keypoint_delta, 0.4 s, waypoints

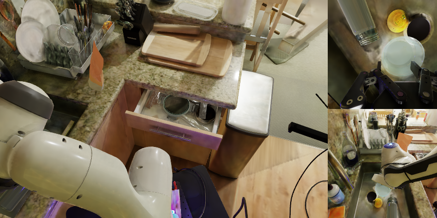R -568 888 508, -1 100 -2, -72 1 69, 71. Camera 1003, 1 80 61, 100 -1 0

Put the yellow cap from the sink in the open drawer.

R437502453484500476522500532
